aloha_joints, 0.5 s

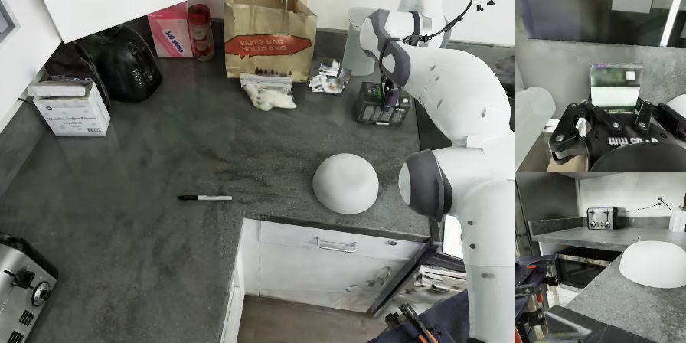R joints -23 65 -12 -41 12 105 -91, 707 -374 62, 0 0 -100, -85 53 0, 85. Camera 136 301 836, 52 -25 -81, -43 -90 0
[-0.403, 1.140, -0.208, -0.712, 0.208, 1.838, -1.582, 0.97]

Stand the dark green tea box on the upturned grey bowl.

[-0.305, 0.770, -0.230, -1.205, 0.184, 1.955, -1.579, 0.93]
